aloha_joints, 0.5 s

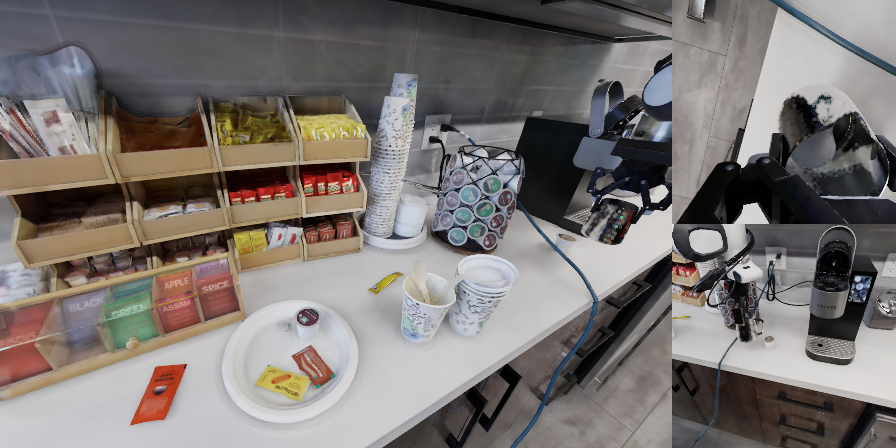R joints -26 14 -5 -119 2 134 39, 503 -300 165, 1 0 -100, 95 31 1, 69. Camera 278 539 434, 78 -39 -48, -43 -90 3
[-0.448, 0.242, -0.095, -2.077, 0.041, 2.344, 0.681, 0.79]

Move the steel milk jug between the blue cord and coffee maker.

[-0.523, 0.376, -0.124, -1.898, 0.067, 2.289, 0.567, 0.32]
